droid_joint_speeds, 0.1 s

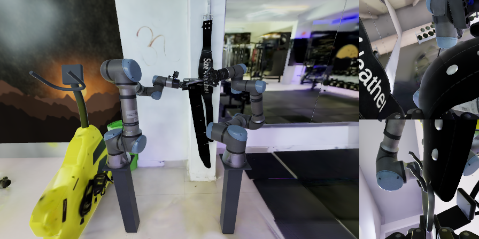R joints 47 6 -127 -69 68 106, 125 -184 1169, -42 89 -16, -12 -23 -97, 12. L joints -107 -94 -113 -13 19 -304, 378 -135 1089, -4 -98 -21, -95 10 -30, 13. Camera -843 -76 1275, 93 5 -35, 4 -100 -4

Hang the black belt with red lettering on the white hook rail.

[0.09, -0.12, 0.10, 0.24, -0.17, 0.61, 1.00, 0.00, 0.00, 0.00, 0.00, 0.00, 0.00, 1.00]
